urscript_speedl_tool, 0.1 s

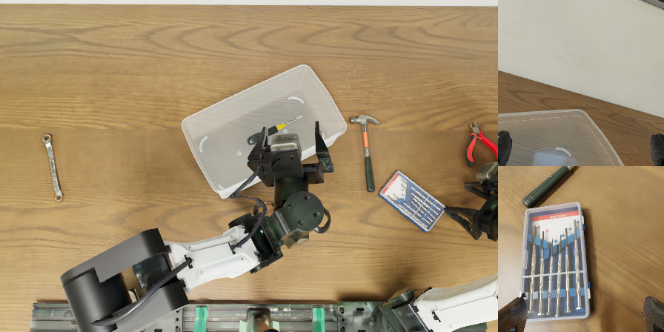R 434 826 203, -58 68 45, 70 13 70, 73. L 77 678 289, 3 4 100, 95 -30 -2, 90. Camera 903, 0 95 31, 100 0 0

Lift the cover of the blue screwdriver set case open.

speedl(in_tool([0.003, -0.049, 0.010, 0.04, 0.01, -0.08]), a=5) # right
rq_move(47) # right
speedl(in_tool([0.000, 0.000, 0.000, 0.00, 0.00, 0.00]), a=5) # left
rq_move(10) # left
